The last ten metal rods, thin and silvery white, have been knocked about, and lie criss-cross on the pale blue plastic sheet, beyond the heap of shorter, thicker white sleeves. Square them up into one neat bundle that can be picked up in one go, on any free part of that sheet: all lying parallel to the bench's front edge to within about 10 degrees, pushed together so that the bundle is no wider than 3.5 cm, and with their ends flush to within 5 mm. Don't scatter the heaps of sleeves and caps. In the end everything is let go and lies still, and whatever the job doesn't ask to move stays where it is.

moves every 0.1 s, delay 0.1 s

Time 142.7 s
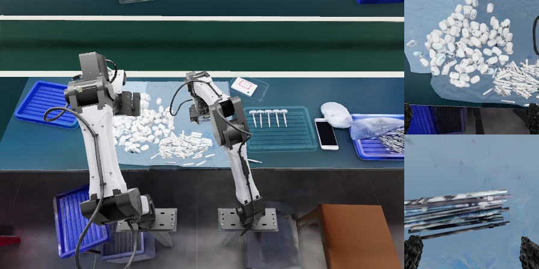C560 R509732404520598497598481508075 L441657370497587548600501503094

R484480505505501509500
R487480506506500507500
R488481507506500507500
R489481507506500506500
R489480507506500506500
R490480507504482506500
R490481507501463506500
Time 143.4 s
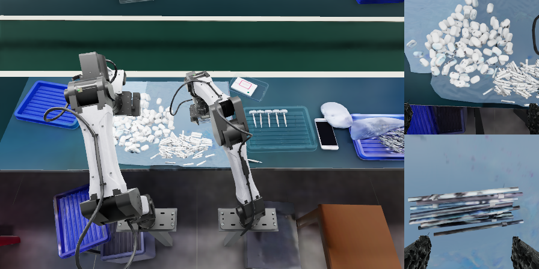C560 R507732403516599495598484510068 L441657370497587548600501503094

R491482507499448505500
R491485507498439505500
R492487506497435504500
R492487506497433504500
R492487506496433504500
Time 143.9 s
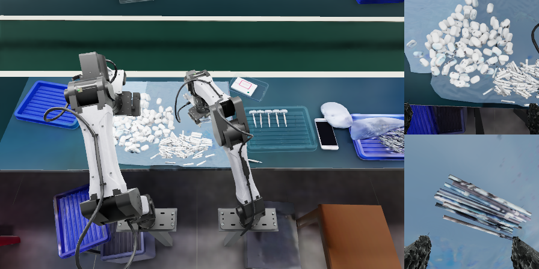C560 R507731403515599497575491565068 L441657370497587548600501503094

R492487506496432504500
R492487505496432504500
R492487505496431504500
R496492511498450509500
R499495516500469513500
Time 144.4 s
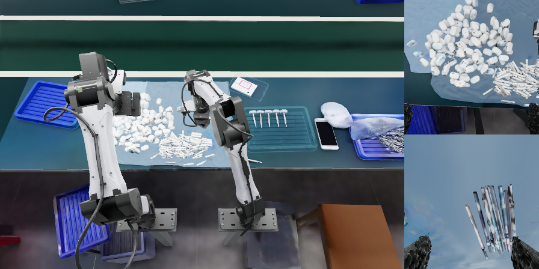C560 R507730403514599497507502600068 L441657370497587548600501503094

R500497519501484516500
R500497518502492513500
R496501514503495509500
R491506508503496507500
R489510505502497506500
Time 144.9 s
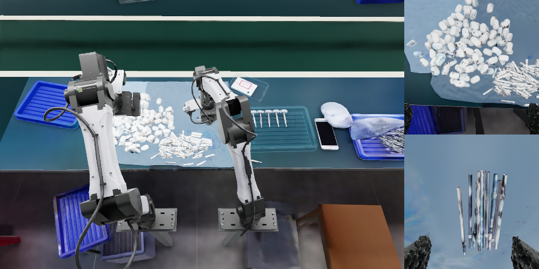C560 R510730407505600498489503599068 L441657370497587548600501503094

R490509503501498505500
R492510501500498504500
R492512500500499504500
R493515499499499504500
R493516499499499503500
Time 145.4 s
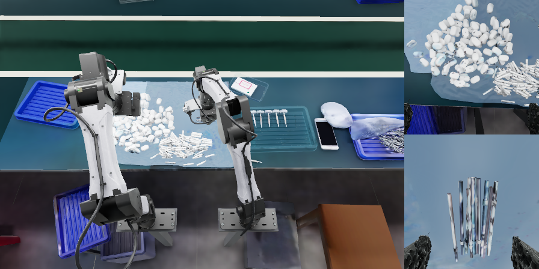C560 R509732408503600500487501599068 L441657370497587548600501503094

R493513500499499503500
R493512499499499503500
R493512498498499503500
R493512498498499503500
R494511498498499503500
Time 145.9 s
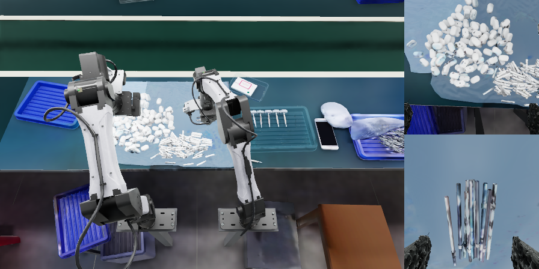C560 R509732409503600501487500599068 L441657370497587548600501503094

R494511498498499503500
R494511497498499502500
R496509497
R497505498
R498503499
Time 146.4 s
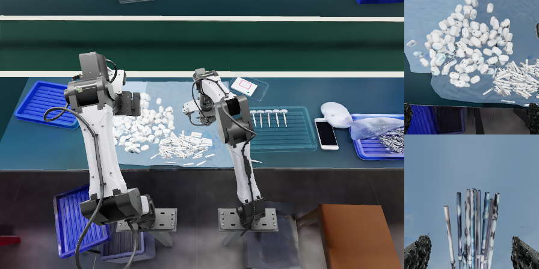C560 R508734409501600499487501599068 L441657370497587548600501503094

R498504499
R498503499
R498503499
R498503499
R498503499
R498503499
R497503499
R498503499
R498503499
R498502499499499501495
R498501499500499501495
R498501498499500501492
R499501497499500500492
R500501496499500500492
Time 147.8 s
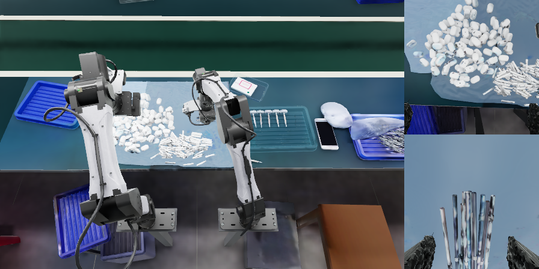C560 R507734409500600500486500599059 L441657370497587548600501503094

R500501496498500500492
R501501496498500499492
R501501496499500499492
R502501496499500499492
R502501496499500499492
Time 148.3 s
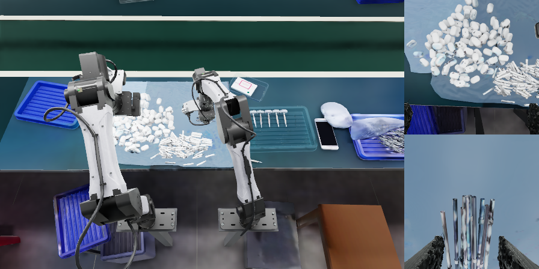C560 R507734409499600500486500599045 L441657370497587548600501503094

R503501497499501499492
R503501497499501499492
R503501497499501499492
R503501497499501499492
R503501497499501499492
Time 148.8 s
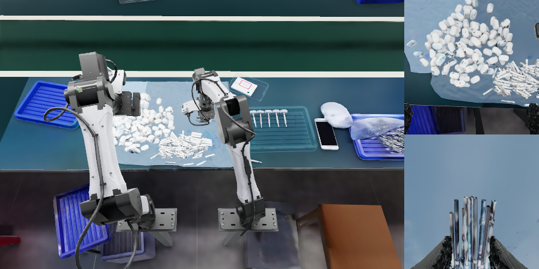C560 R507734409499600500486500599031 L441657370497587548600501503094

R503501498499501499492
R503501498499501499492
R503501498499501499492
R503501498499501499492
R503501498499501499495
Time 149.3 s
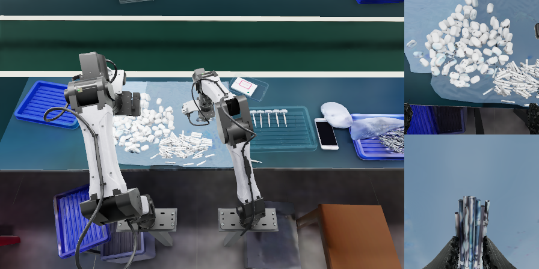C560 R507734409499600500486500599022 L441657370497587548600501503094

R503500498499505499495
R503500498499510499506
R503500498499514499500
R503499498499517499500
R503499498499514499500
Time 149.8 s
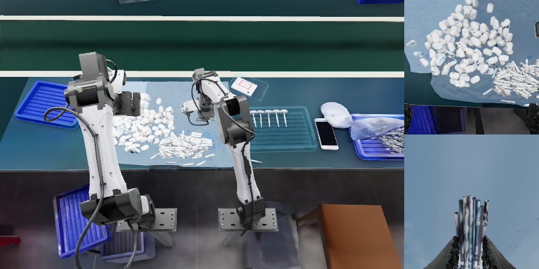C560 R507734409499600500491500600021 L441657370497587548600501503094

R503499498499510499500
R503499498499507499500
R504499498499505499500
R504499498499505499500
R504499498499504499500
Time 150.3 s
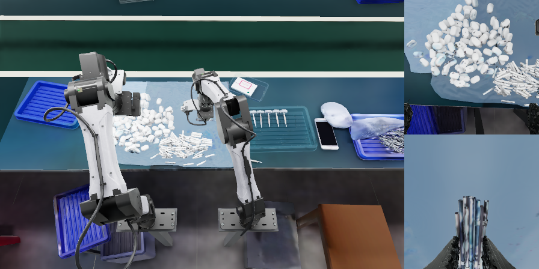C560 R506734409499600500498500600021 L441657370497587548600501503094

R504499498499504499500
R504499498499504499500
R504499498499504499500
R503499498499503499506
R503499498499503499500
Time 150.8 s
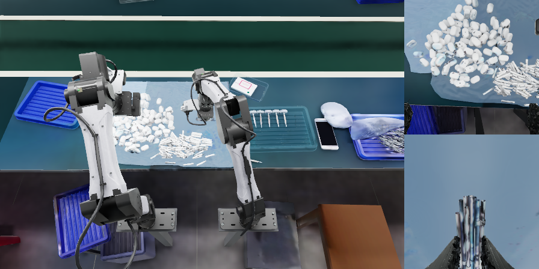C560 R506734409499600500500500600020 L441657370497587548600501503094

R504499498
R504499499
R502499499499501499514
R500499500499501499507
R500495503
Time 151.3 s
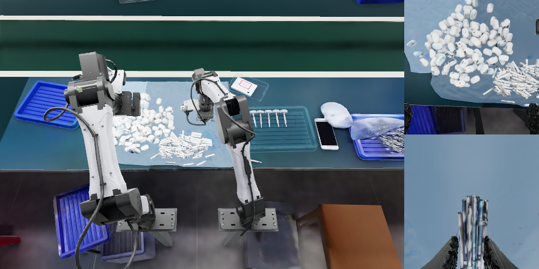C560 R506734408499600499501501600027 L441657370497587548600501503094

R500490507503501500500
R499475510507501501500
R498460513511501502500
R498461513510501502500
R498462512510501502500
R498463512510500502500
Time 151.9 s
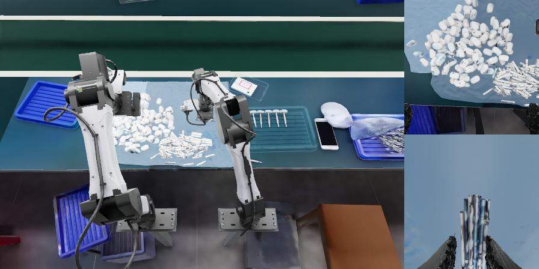C560 R506734408499600499502501600027 L441657370497587548600501503094

R498464512510500501500
R498465512510500501500
R498466512509500501500
R500468508507501501500
R502474503503502500500
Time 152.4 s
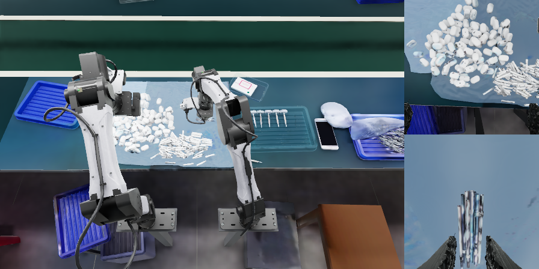C560 R506730409498600502502498600027 L441657370497587548600501503094

R504483499499502499500
R505490495496503498500
R506494493495503497500
R506497494495503497500
R505500496496524498500
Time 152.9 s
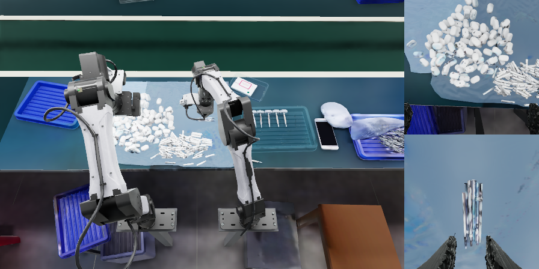C560 R506723407498600501504499600027 L441657370497587548600501503094

R504502499497545499500
R504504500498563499500
R503504502499571499500
R503504503499576499500
R503504503499578499500
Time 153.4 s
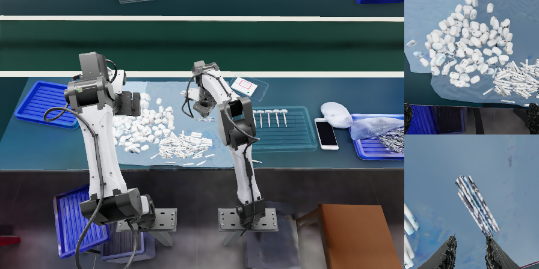C560 R506722406499600499558501582027 L441657370497587548600501503094

R503504503499579499500
R503504503499580499500
R502504504500558499500
R502504504500536499500
R502504505500519499500
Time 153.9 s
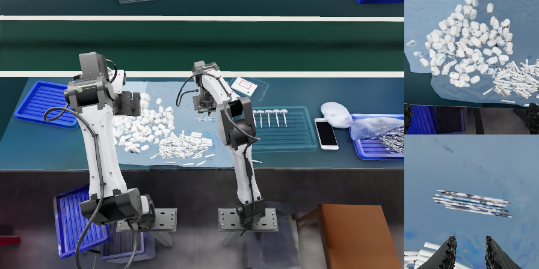C560 R506722406500600498599501511027 L441657370497587548600501503094

R502504505500510499500
R502504505500505499500
R502504504
R502505503
R503507502
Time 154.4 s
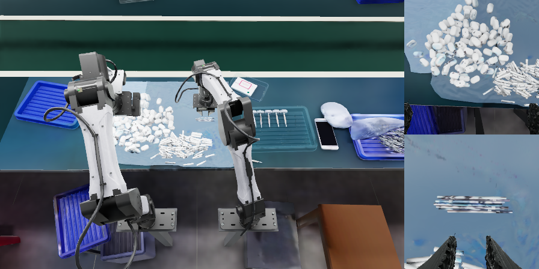C560 R506721407499600500600501498027 L441657370497587548600501503094

R503508501
R502508500
R502505499
R502501500
hold
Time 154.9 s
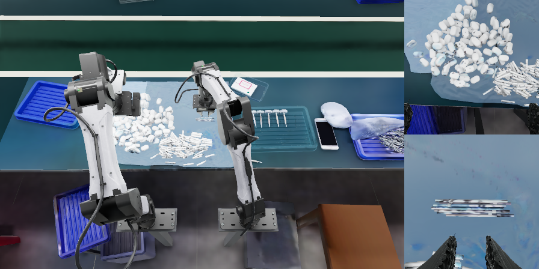C560 R506723407500600498600500498027 L441657370497587548600501503094

hold
hold
hold
R500503501500500500540
R500506502500501500540
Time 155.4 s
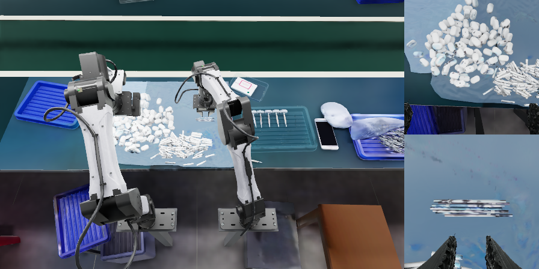C560 R506723407500600498600500498036 L441657370497587548600501503094

R500509503500502500540
R500512505500502500528
R500514505501502501518
R500514505501502501505
R500514506502502501500
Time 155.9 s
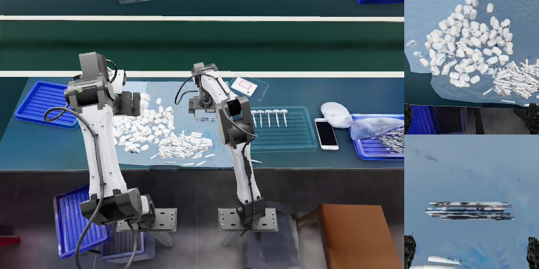C560 R506726407501600497600499498093 L441657370497587548600501503094

R500516505
R500518504
R500519503
R500517504
R500513504
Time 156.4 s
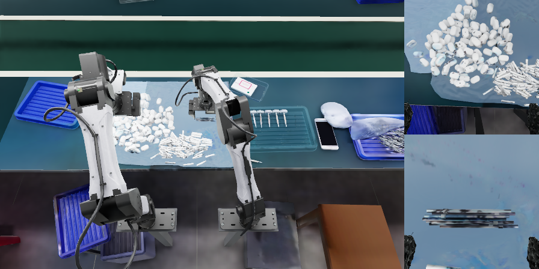C560 R506729407501600497600499498093 L441657370497587548600501503094

R500510505
R500509504
R500509503
R500509503
R500507503
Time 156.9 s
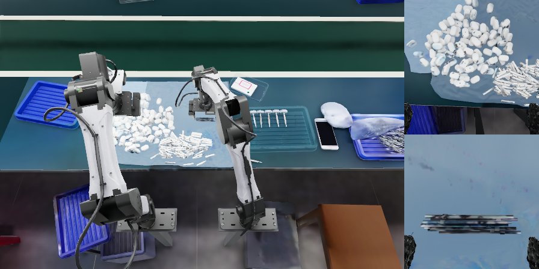C560 R506730407501600497600499498093 L441657370497587548600501503094

R500504503
R500502502
hold
hold
hold
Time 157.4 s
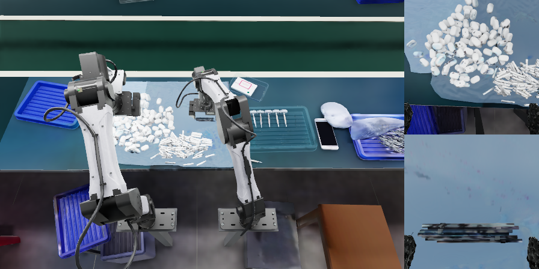C560 R507732408500600499600499496093 L441657370497587548600501503094

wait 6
R500503498
R500506498
R499505498
R498505501
R498506502
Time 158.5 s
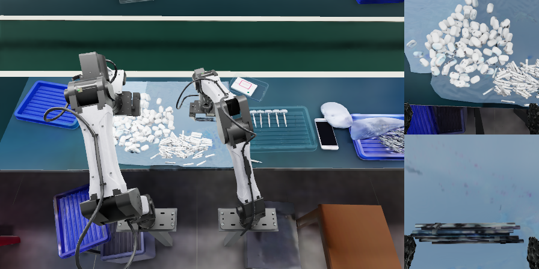C560 R507734407501600497600499496093 L441657370497587548600501503094

R498505502
R498503503
R498503502
R498503502
R498503502
R498503501
R498503501
R498503501
R498503501
R498503501
R498503501
R498503501
R498503501
R498503501
R498503501501500500481
R498503501501499500481
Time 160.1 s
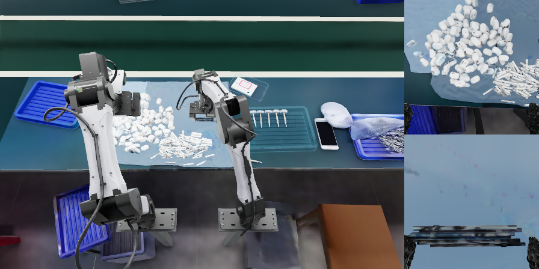C560 R507734407500600497600499496089 L441657370497587548600501503094

R499503501501499500489
R500502500
hold
hold
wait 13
R499501500500499500517
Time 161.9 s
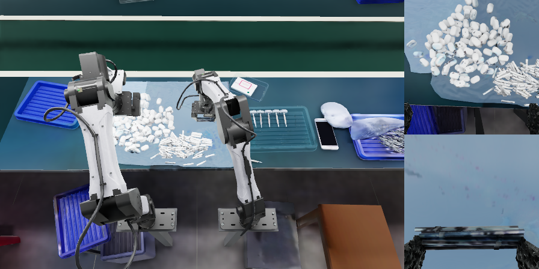C560 R507734407500600498600500496076 L441657370497587548600501503094

R499500500500499500517
R501498501500500500510
R503496503
R504496506
R504496509
R504496510
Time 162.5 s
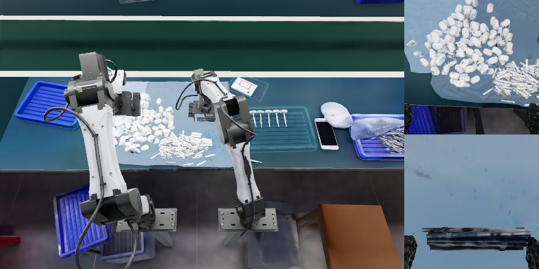C560 R506734408500600499600500496091 L441657370497587548600501503094

R504499507
R503502504
R503502503
R503502503
R503502503
R503502503
R503502503
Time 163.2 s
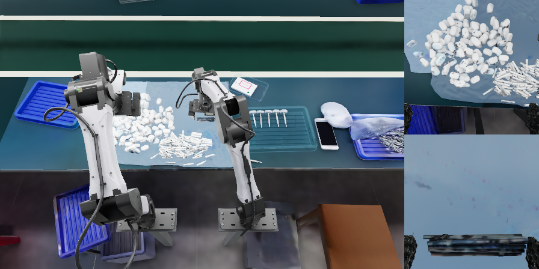C560 R506734409499600499600500496091 L441657370497587548600501503094

R503502503
R503502502
R502502502
R502502501
R502501501
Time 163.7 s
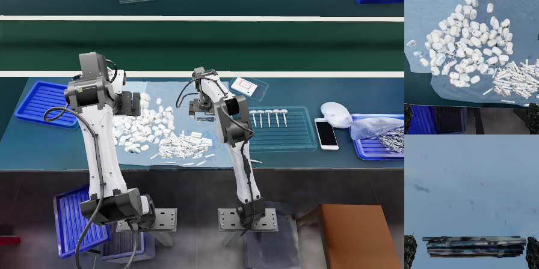C560 R506734410500600498600500495091 L441657370497587548600501503094

R501501500
R502502500
R501502500
hold
R501501499
R501501499
R502501499
R501502499500499499483
R501501499500499499483
R499501499500499500490
R496501498
R497501498
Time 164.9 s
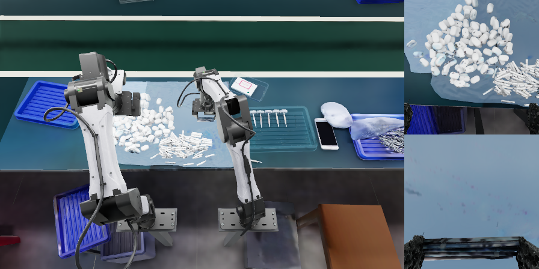C560 R507734410500600498600500495076 L441657370497587548600501503094

R497501498
R497501498
R497501498
R497501498
R497501498
R497501498
R497501498
R497501498
R497501498
R497501498
R497501498
R497501498
R497501498
R497501498
R498501499499498500518
R500501500499499500518
R500497501501499500511
R501492502
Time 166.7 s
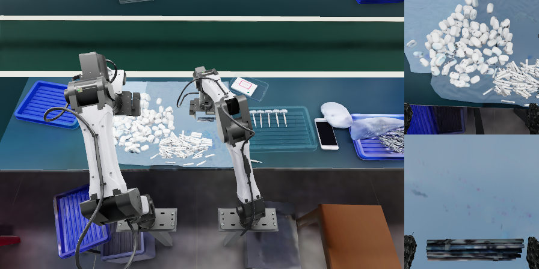C560 R507734411500600499600500496092 L441657370497587548600501503094

R500474505506500501500
R500456509511500503500
R500456509511500503500
R500457508510500502500
R499459507509501502500
R498462506508501502500
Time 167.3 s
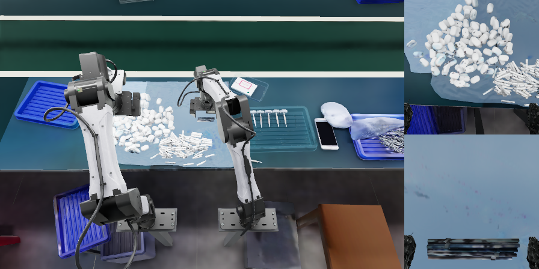C560 R507733412499600501600501497093 L441657370497587548600501503094

R498462506508501502500
R498462506508501502500
R498464505508501502500
R499469504506501501500
R499480502504501501500
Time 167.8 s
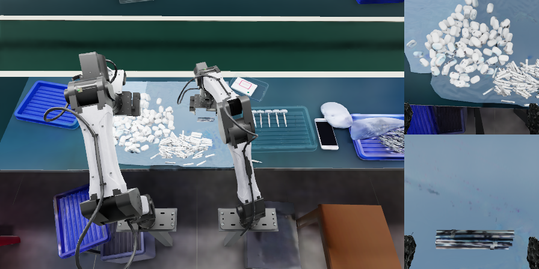C560 R507727413497600506600503497093 L441657370497587548600501503094

R500492499
R501500498
R501501498
R501501498
hold
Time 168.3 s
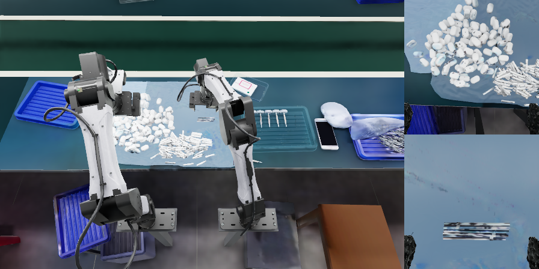C560 R506723414496600509600504497093 L441657370497587548600501503094

hold
hold
hold
hold
hold
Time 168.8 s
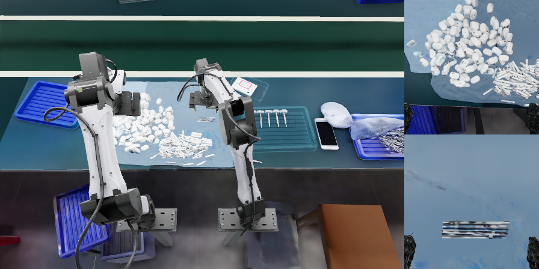C560 R507723413497600508600504496093 L441657370497587548600501503094

hold
hold
hold
hold
hold
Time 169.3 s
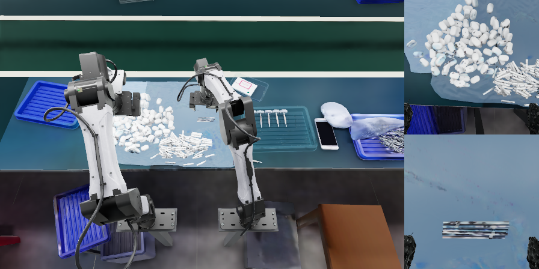C560 R507723413497600509600504496093 L441657370497587548600501503094

hold
hold
hold
hold
hold
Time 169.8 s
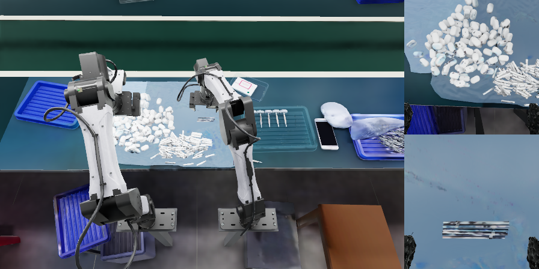C560 R507723413497600509600504496093 L441657370497587548600501503094

done
